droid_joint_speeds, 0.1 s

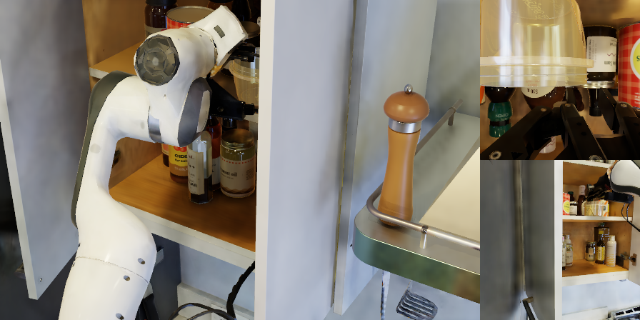R joints -4 10 4 -43 2 127 -2, 685 8 951, 95 3 -30, -3 100 1, 31. Camera -597 -506 1503, 81 32 -50, 36 -93 0

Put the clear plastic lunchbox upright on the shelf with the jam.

[-0.03, -0.26, -0.01, -0.18, 0.05, -0.08, -0.02, 0.66]
